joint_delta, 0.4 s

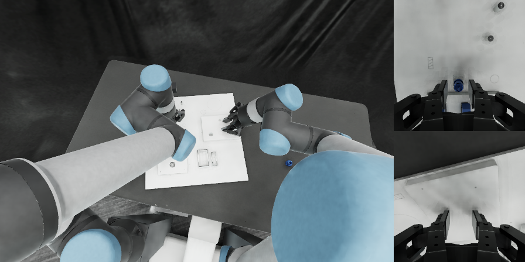R joints -185 -71 126 -142 -60 84, 476 -33 42, 0 50 -87, -100 0 0, 30. L joints -205 -79 131 -141 -90 -41, 441 191 45, 0 0 -100, 26 -96 0, 29. Camera 143 26 758, 37 7 -93, 18 -98 0

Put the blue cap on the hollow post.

R500500500500500500501 L500474490536500500501
